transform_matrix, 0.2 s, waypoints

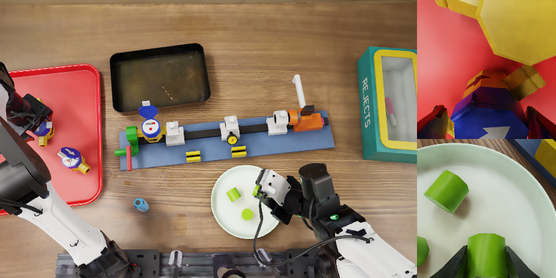R 170 -100 24, 33 62 -71, 88 -47 0, 28. L 341 477 46, -1 4 -100, 83 -55 -3, 60. Camera 24 35 906, 31 0 -95, -1 -100 0
right matrix: 0.334 0.882 0.334 0.170 0.624 -0.472 0.623 -0.100 0.707 0.000 -0.708 0.024; gripper: 0.028
left matrix: 0.554 0.832 -0.010 0.341 0.832 -0.554 0.037 0.477 0.025 -0.028 -0.999 0.046; gripper: 0.060

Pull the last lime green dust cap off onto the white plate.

right matrix: 0.337 0.879 0.338 0.171 0.622 -0.477 0.620 -0.099 0.707 0.002 -0.708 0.026; gripper: 0.017
left matrix: 0.553 0.833 0.008 0.346 0.832 -0.553 0.042 0.479 0.040 -0.017 -0.999 0.052
